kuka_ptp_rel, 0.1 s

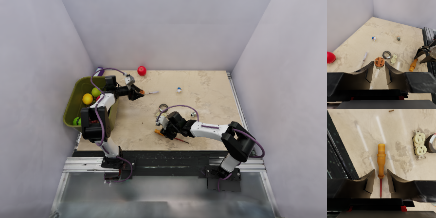R joints 56 98 53 -8 -12 -16, 202 36 47, 16 61 -78, 97 -25 1, 41. L joints 10 96 62 -3 70 32, 406 219 185, 43 -88 -21, -89 -45 7, 32. Camera -163 31 953, 51 4 -86, 9 -100 1

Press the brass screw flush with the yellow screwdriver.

R: PTP_REL {A1 0.00, A2 0.34, A3 -0.26, A4 0.65, A5 0.02, A6 0.00}
R: GRIP(41.4)
L: GRIP(0.0)
